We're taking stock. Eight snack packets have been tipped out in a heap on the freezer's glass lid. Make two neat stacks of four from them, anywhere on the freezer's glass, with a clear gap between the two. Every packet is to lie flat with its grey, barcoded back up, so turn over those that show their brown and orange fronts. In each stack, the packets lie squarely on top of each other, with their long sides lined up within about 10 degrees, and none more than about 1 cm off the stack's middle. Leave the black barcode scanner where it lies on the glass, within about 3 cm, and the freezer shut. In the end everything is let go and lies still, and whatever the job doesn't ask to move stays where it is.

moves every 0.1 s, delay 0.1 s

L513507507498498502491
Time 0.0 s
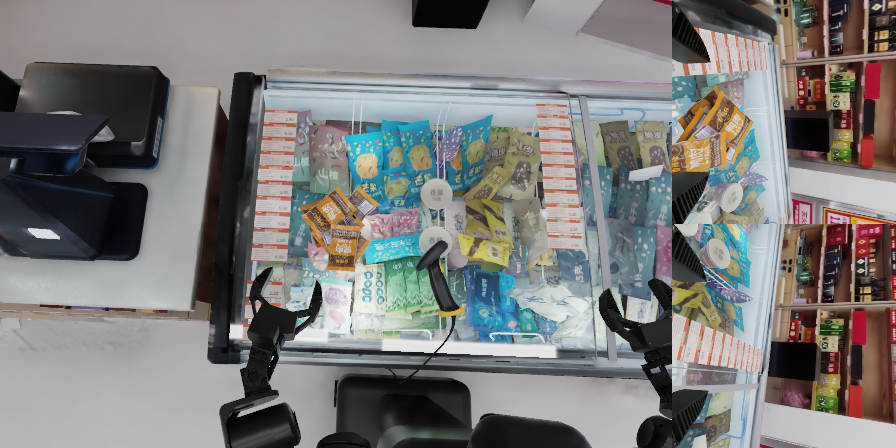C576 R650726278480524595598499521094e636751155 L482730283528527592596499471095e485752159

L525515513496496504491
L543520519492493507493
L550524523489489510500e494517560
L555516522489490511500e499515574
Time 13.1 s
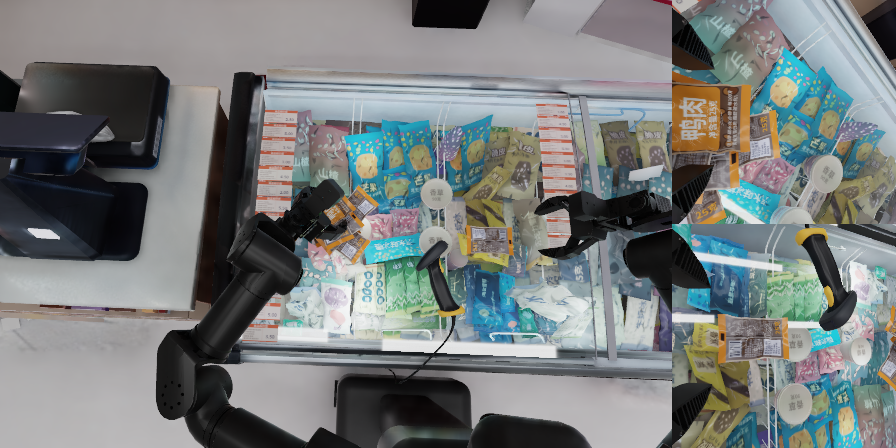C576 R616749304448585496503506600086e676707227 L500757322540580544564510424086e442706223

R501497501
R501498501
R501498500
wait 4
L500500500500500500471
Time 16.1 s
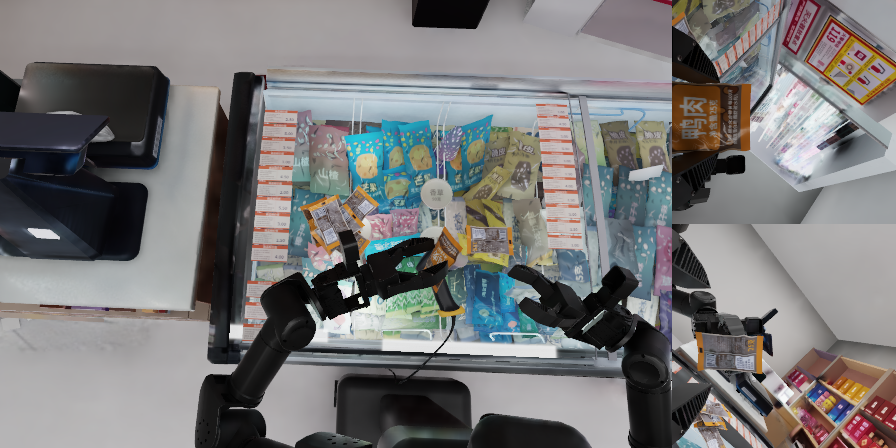C576 R584713272410471534506567574086e661745174 L559713285594490533519436426065e454739199

R468497493497502507500 L539480472496502477490
R472498498 L527485480497502483490
R475499499 L517490487498501489490
R484499500 L507496494499500495490
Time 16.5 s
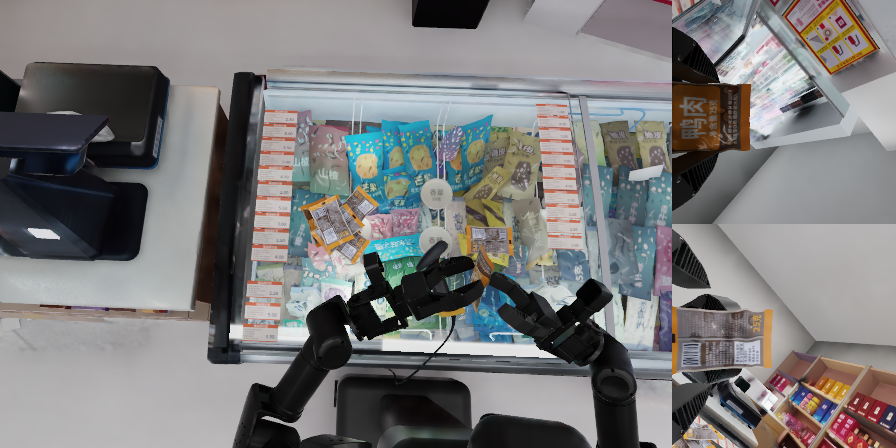C576 R572711270415465539503571571086e650751169 L573706276588464532497430429065e469751191

R490500499 L503498496
R496500500
hold
hold
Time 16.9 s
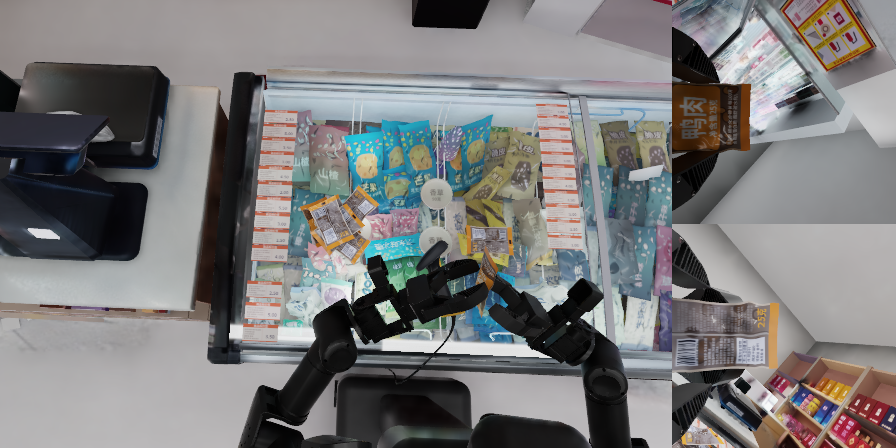C576 R570711269415464538502570571086e648752169 L574706275587463532496429430065e471752190

hold
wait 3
R500500501500500500471
R500500501500500500471
R500500500500500500476
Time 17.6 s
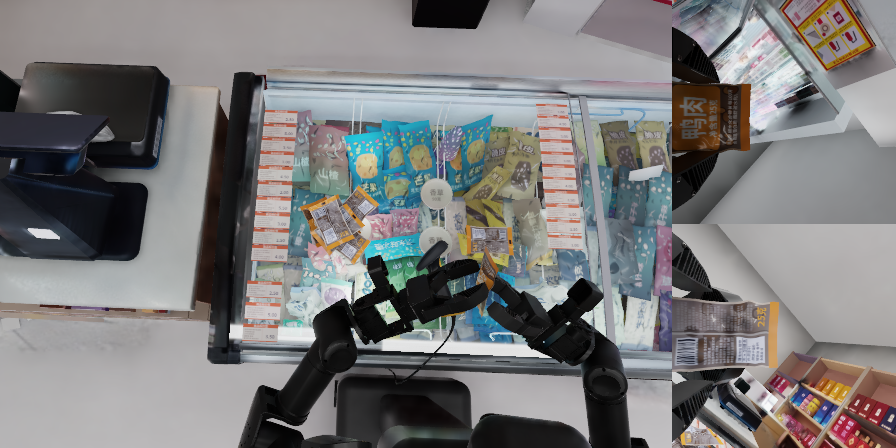C576 R570711269415464538502570571068e648752169 L574705275587463532496429429065e471752190

R500501500499500500489
R500501500499500500491
R500501500500500499491
R500501500500500499491 L500500500500500500522
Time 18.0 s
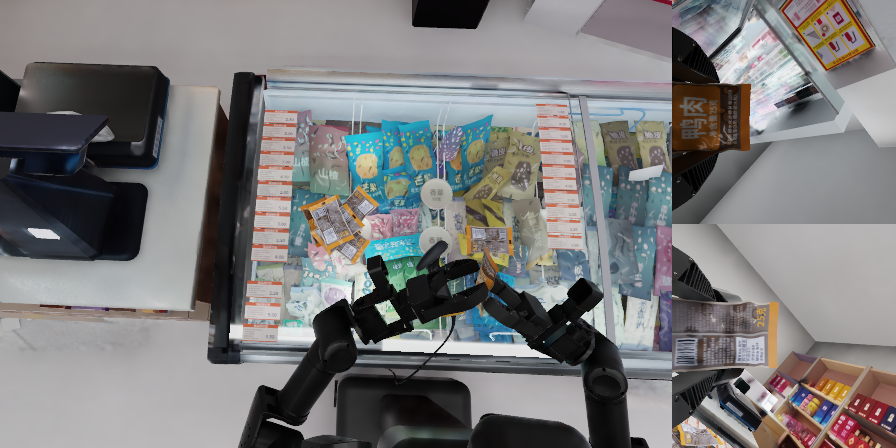C576 R570711269415464539502571571066e648752169 L574705275587463532496429429065e471752190

L500500500500500500522
L500500500500500500517
L500500500500500500507
hold
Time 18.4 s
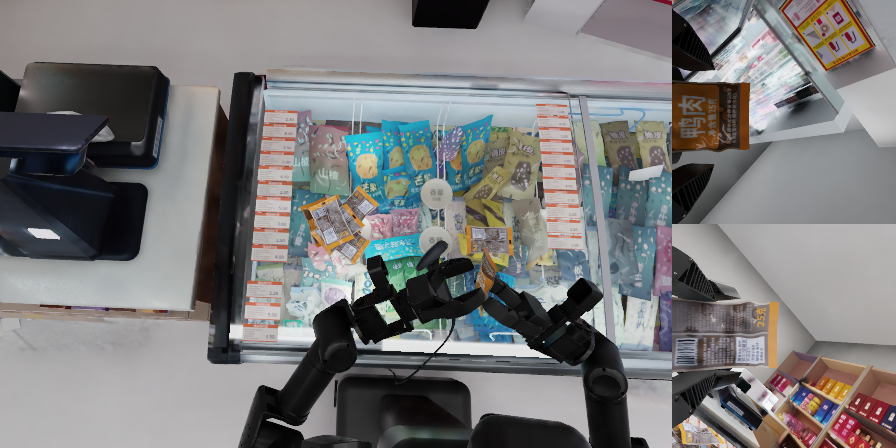C576 R570711269415465539503571571066e648752170 L574705275587463532496429429086e471752190

hold
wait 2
R510504503501498496490 L485502502499499502500
R519508506503497492490 L470503504499498503500
R523515515506494484490 L461509511496493511500
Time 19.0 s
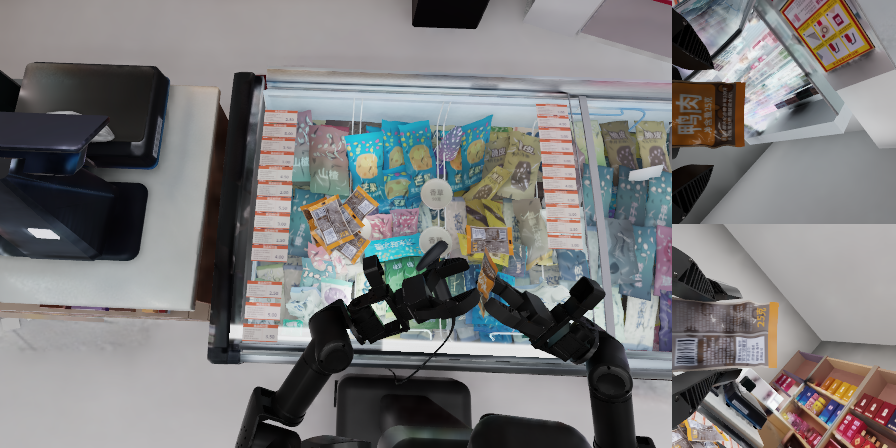C576 R573713270412469535505569572066e654749174 L568705276587465533498429430086e466749188

R521523519508491478490 L460514514492489517500
R520525524510490475490 L463516516490486520500
R517526523509489474490 L467519518489485523500e475478496
R515526523509489473490 L469518517489485524500
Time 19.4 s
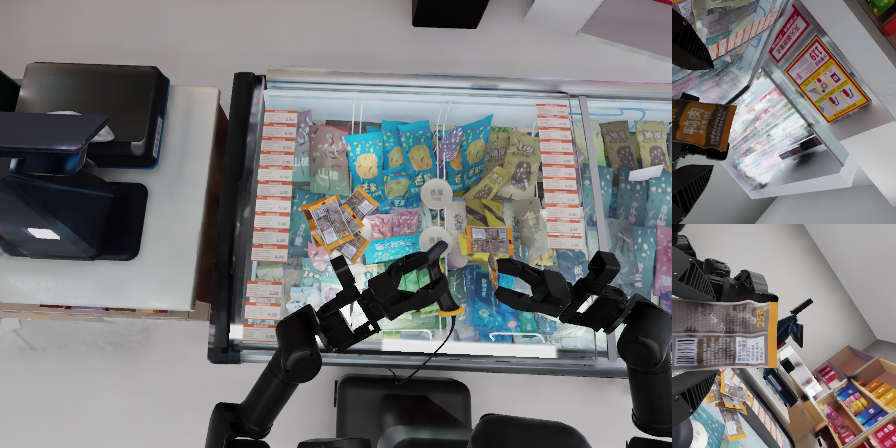C576 R581724278402500519515556582066e668739191 L552713283584497553532423445086e453739186

R515526523509489473490 L468516518490484523500
R515526523509489474490 L469515518490485523500
R515527523509489474490 L469515519489485524500
R514528522509488473490 L469514519489485524500
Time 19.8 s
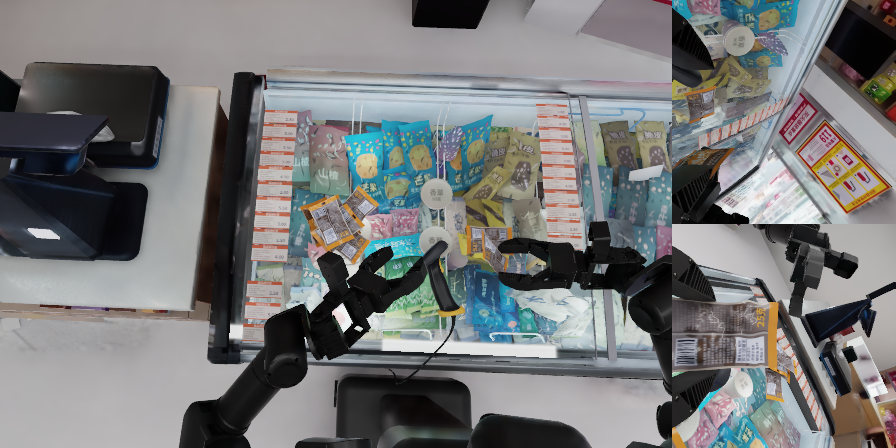C576 R588736288407537506520536591066e676725209 L538721291563536569569434471086e445729193

R514527522509488473490 L470514518489485523500
R514526522509488474490 L470514519490485523500
R514527521509488474490 L470515519489485523500
R514528521509489474490 L470515519489485523500
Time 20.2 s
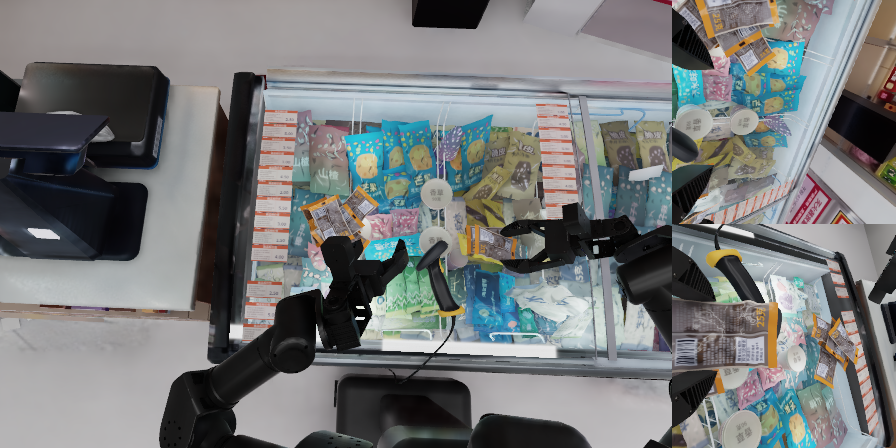C576 R596748297429570499514515598066e675715223 L524729298528565570592461500086e442718210

R513528520508488474490 L471513521489485523500
R510528516506490479490 L472514520489486522500e498439546
R507529512505493484490 L469514521489485523500
R504528505502496491490 L459517521488482527500e507387545
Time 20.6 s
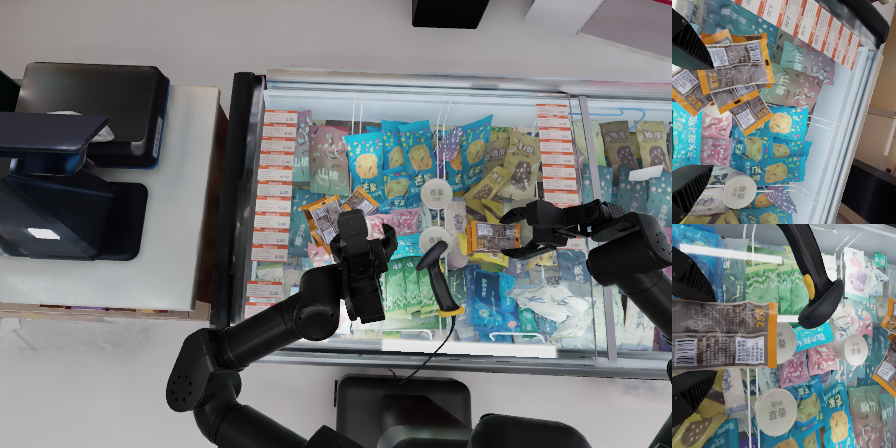C576 R601760305455589501504501600066e671710231 L516735304498578562597487519086e445706227

R500524501500498497490 L447519524487478531500e526378548
R500517500 L441515524489478530500e530390540
R499511498 L435509524491478529500e532403531
R498505499 L438500521496481523500e523428517
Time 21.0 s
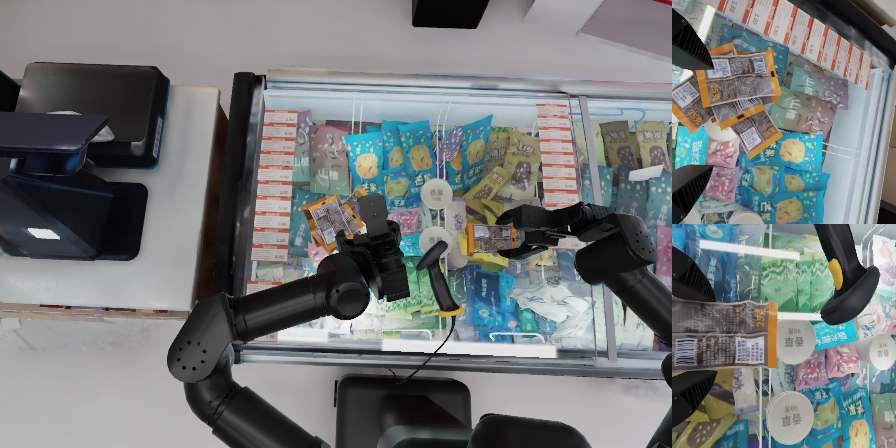C576 R601766305457590500503501600066e670711232 L512743308475584549595511530086e450684239

R499502500 L454493516500487515500e512457505
R499502499 L482493507502496505500
R499502499 L498499500
R498501499
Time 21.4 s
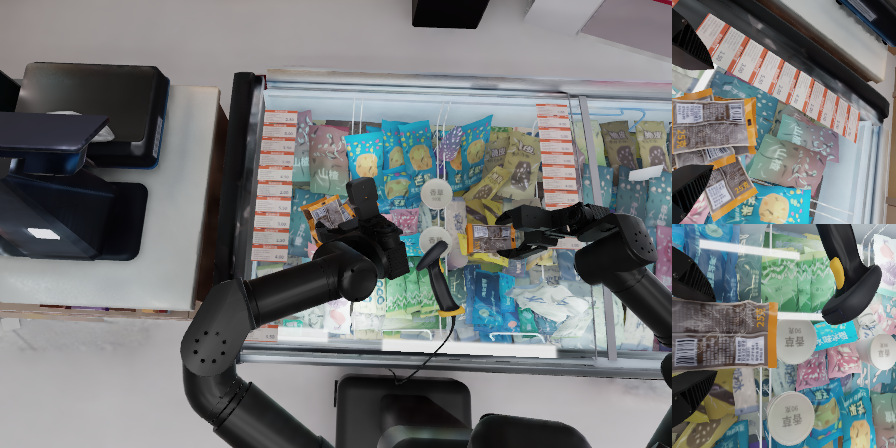C576 R601767305457590500503501600066e670711232 L501741311459579546589523540086e454670242

R499501499
hold
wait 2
R499501500500499500521 L497512503502499494500
R499500500500500500521 L494523507505499487500
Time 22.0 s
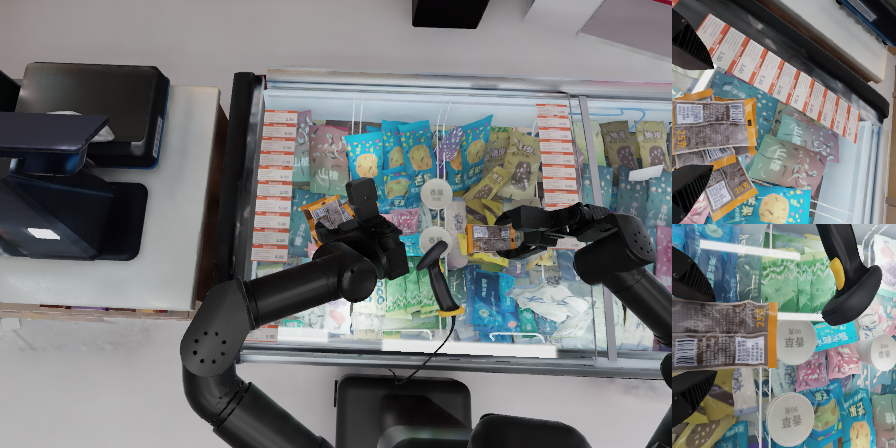C576 R601767305457590500502501600068e670711232 L501742313462579547589518541086e452672240

R502489500500500500517 L491534505506498486500
R505477500500500500508 L492538504506498486500e484518486
R515466502 L495535501502499491500e493513493
R523462502 L496528499500499497500
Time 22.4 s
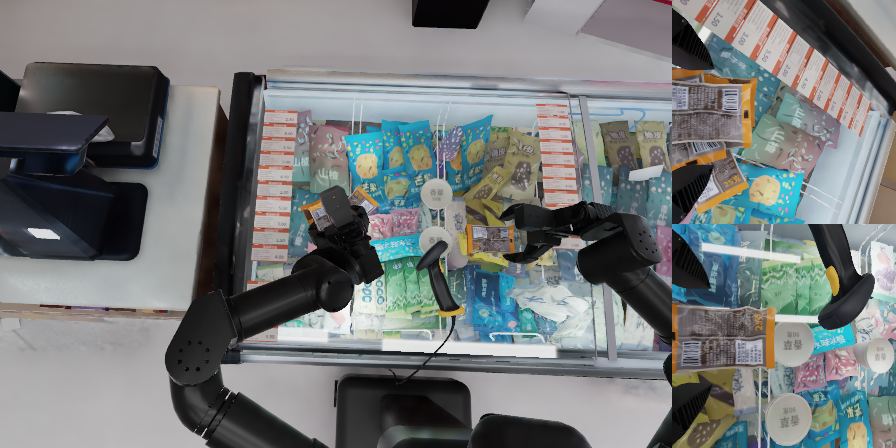C576 R603760304457590499501502600086e672708231 L498755315476581553590498543086e447678236

R529466502 L499517501
R530471501 L499511499
R523480501 L500504500
R515487502
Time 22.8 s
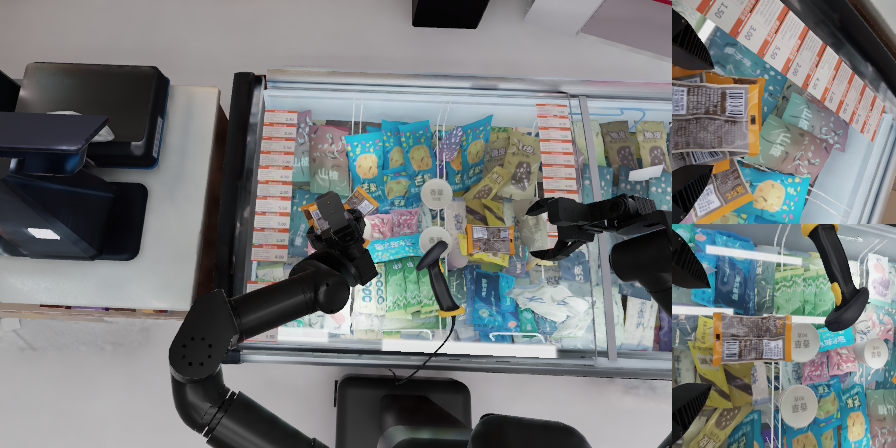C576 R614749304457590500502501600086e676703229 L498760315477581553590497544086e447680236

R506494501
R503496501
R501497501
R501498501
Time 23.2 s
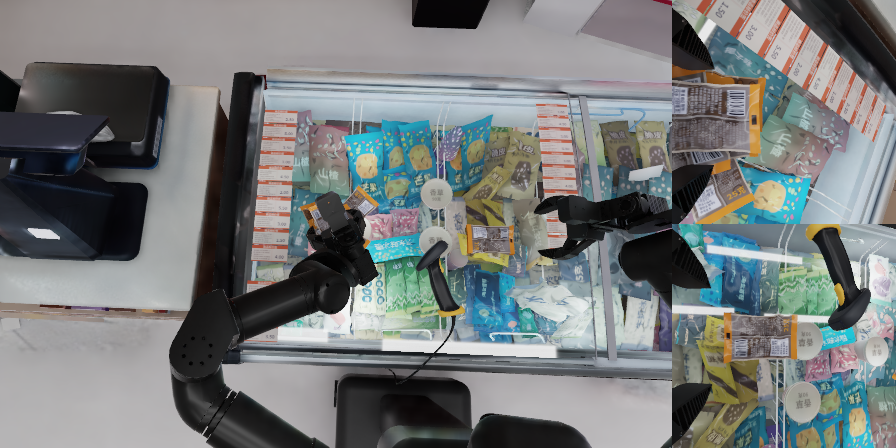C576 R616748304457590500502501600086e677702228 L498760315477581553590497544086e447680236

R501498501
R501498501
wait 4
L500500501500500500471
L500500501500500500471
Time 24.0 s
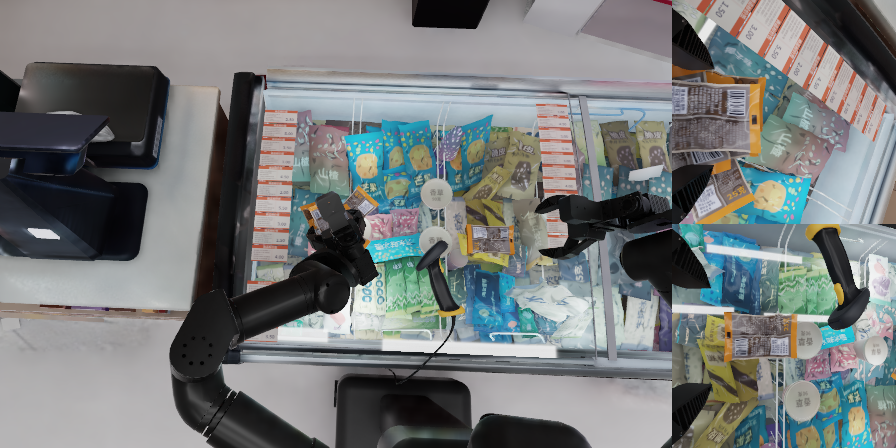C576 R616747304457590500502501600086e677702228 L498760315477581553590497544082e447680236

L500500500500500500476
L500500500500500500490
L500500500500500500492
L500500500500500500492
R505494493498503507500 L501485500500501500492
R510488487495506514500 L502471501500502500490
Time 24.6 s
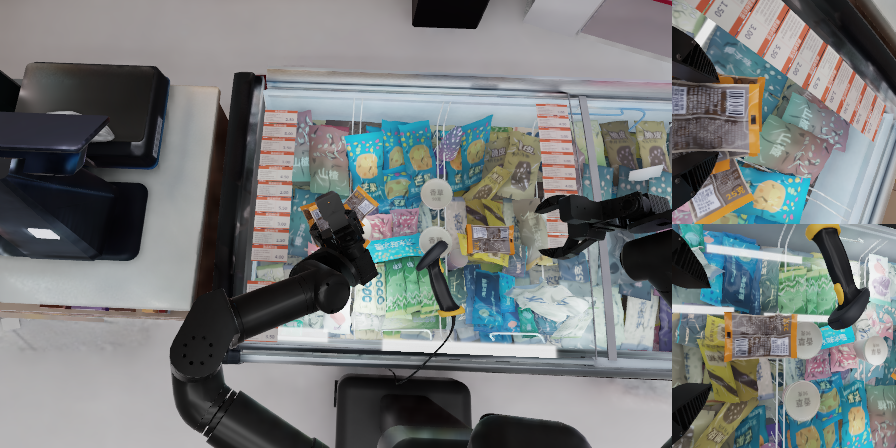C576 R616746303453588499503503600086e679702225 L498759315477582552590498543066e447679236

R518483482493509520500 L512467506500509501490
R519480478492511524500 L520472508499516501490
R524479477492512524500 L526485512498522502490
R523480476491512525500 L531495514497526503490
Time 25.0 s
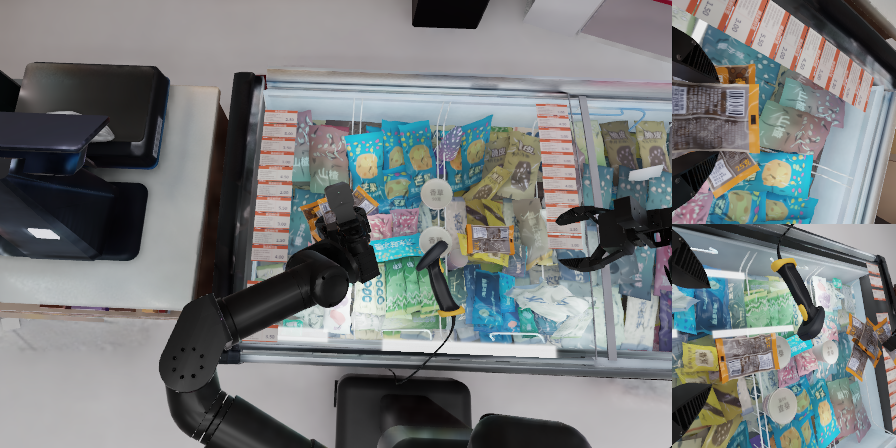C576 R623736294426567498513517598086e686700212 L506749317488583554598500522066e448674236

R524481476490512525500 L533501513496528503490
R525482476490512524500 L532501514497528503490e517495516
R523483477491511523500 L531501514497528504490e520496518
R522486478491510522500 L533502513496528503490
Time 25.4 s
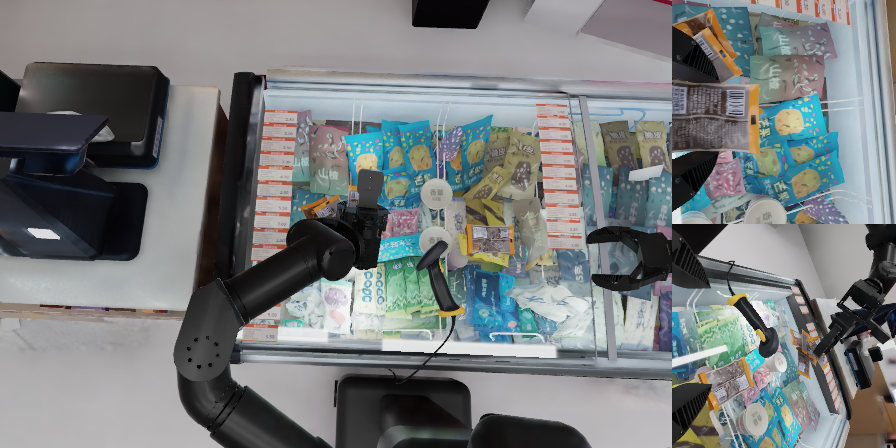C576 R632725284406534506518536591086e692693197 L521751322507586550597505478066e455670242

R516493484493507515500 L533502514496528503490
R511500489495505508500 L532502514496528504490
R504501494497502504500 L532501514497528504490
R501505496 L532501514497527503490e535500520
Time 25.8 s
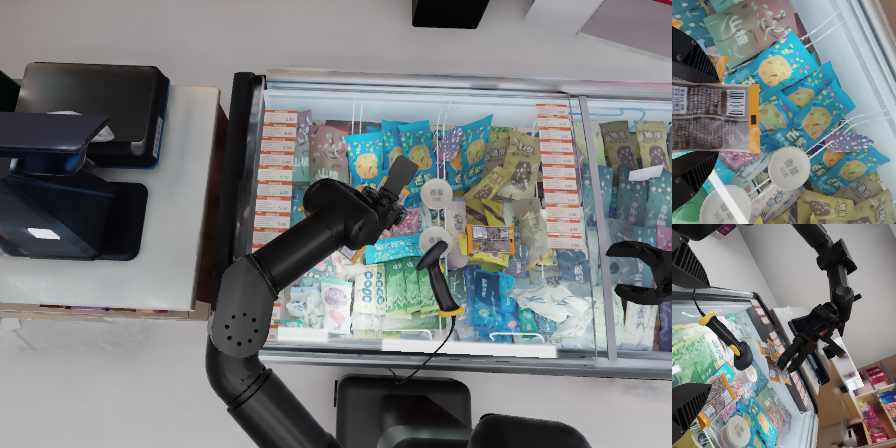C576 R637721280402519511519544588086e694685191 L534753326522589539581506442066e466667250

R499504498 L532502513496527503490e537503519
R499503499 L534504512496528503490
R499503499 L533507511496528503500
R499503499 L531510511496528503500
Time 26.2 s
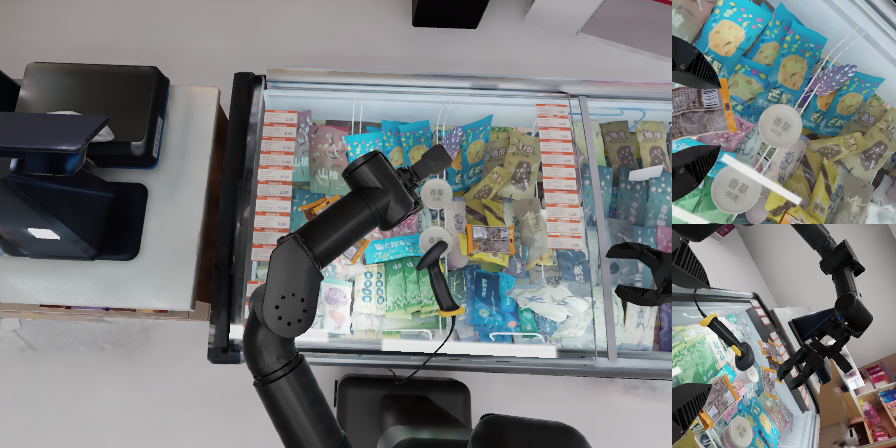C576 R637722280402519511519545587086e694684190 L550754331533592520544503410055e482667258

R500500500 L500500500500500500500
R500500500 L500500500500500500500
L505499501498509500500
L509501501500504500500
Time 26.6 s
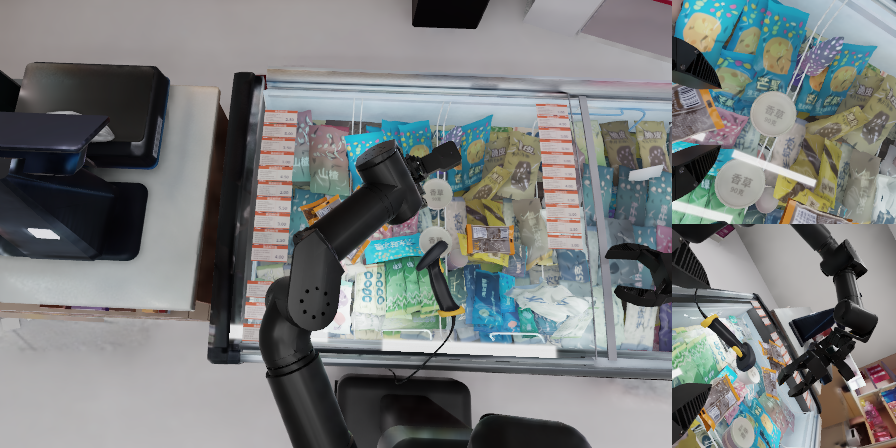C576 R637722280402519511519546587086e694685190 L555755331534593514533502406055e488668260

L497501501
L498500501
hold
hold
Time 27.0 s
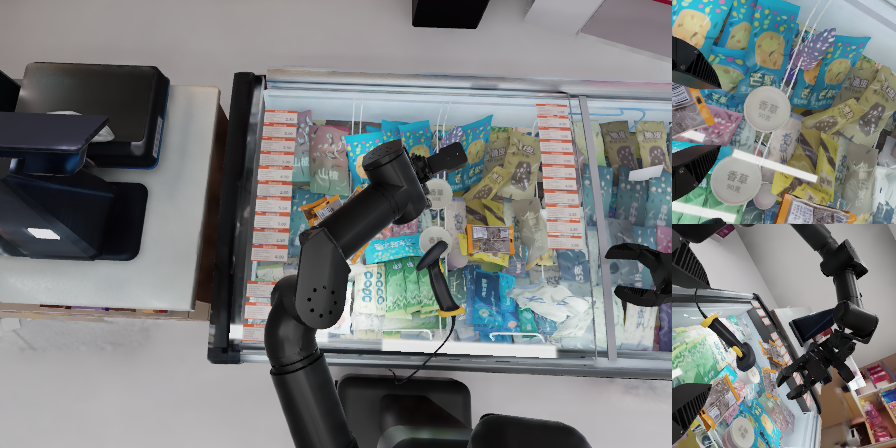C576 R637722280402519511519546587086e694685190 L554755332534593514533502406055e488668260

L491499498501494499531
L483499495502489497531
L476498490502484495523
L473497488502481493509
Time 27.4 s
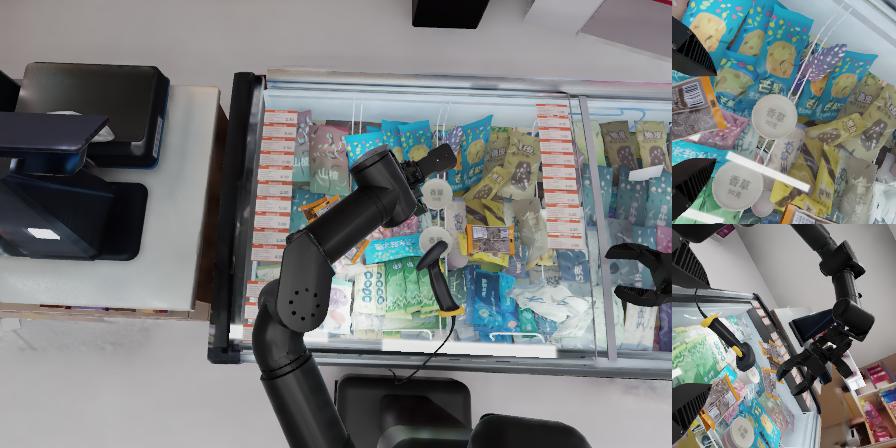C576 R637722280402519511519546587086e694685190 L547755331534591523549503413084e480669257

L473497488502482493500
L476499488502484494500
L485499490501489496500e474514487
L492499494501494497500e484511492
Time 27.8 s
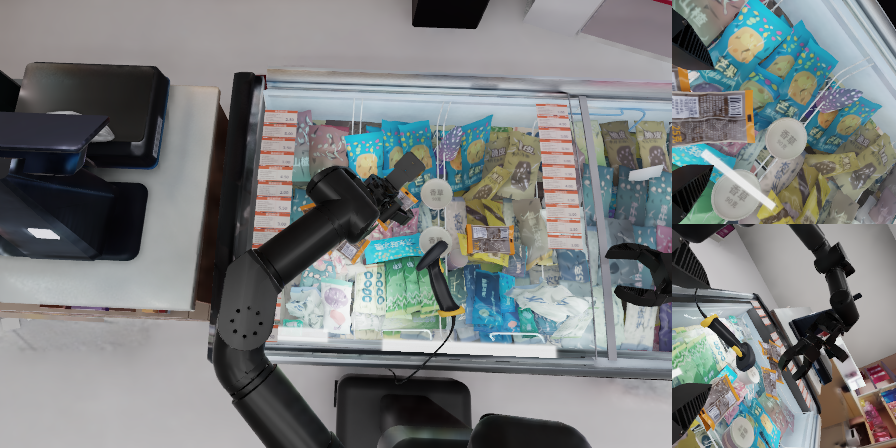C576 R637722280402519511519546587086e694685190 L536754327534588534569501427086e465672251

L499499496500498498500
hold
hold
hold
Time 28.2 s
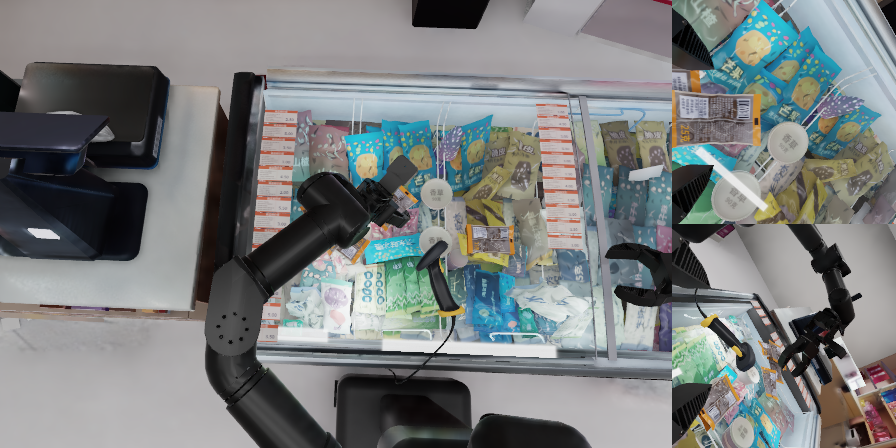C576 R637722280402519511519546587086e694685190 L535754326535587535570500429086e463675250

hold
L506509502504500502500
L509518504507500504500
L511527501506501504500
L509530502506501504500
L505527500503501503500
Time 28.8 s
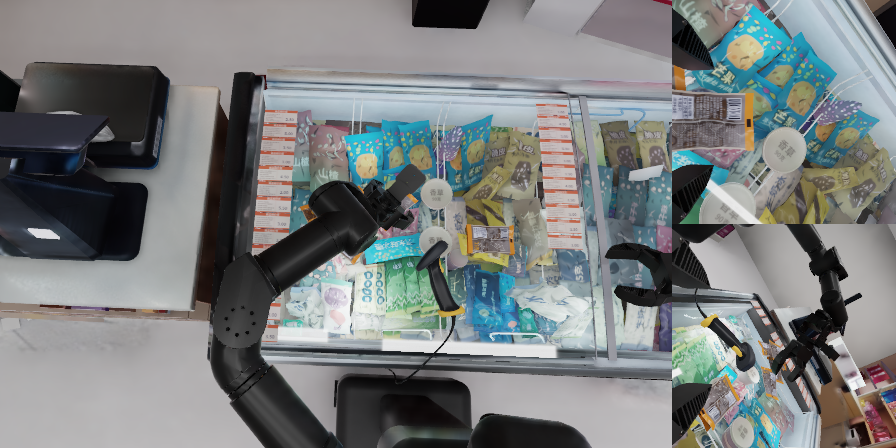C576 R637722280402519511519546587086e694685190 L539763329530585544570512429086e464678251

L502523498
L500513500e500512500
L499508500e499510500
L500503501
